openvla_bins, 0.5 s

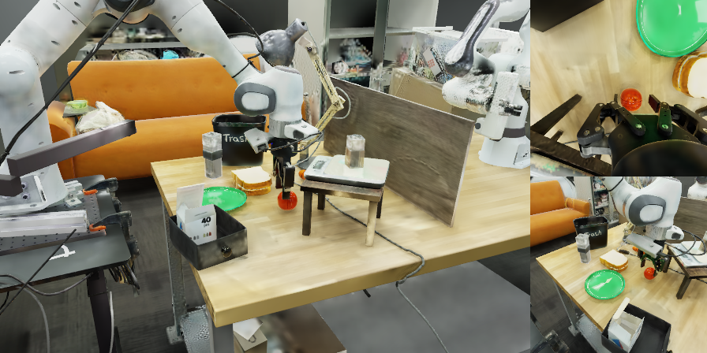R 49 44 1273, -3 93 36, -21 -36 91, 71. Camera 576, 0 -93 -38

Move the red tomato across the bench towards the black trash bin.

128 137 131 128 128 128 206
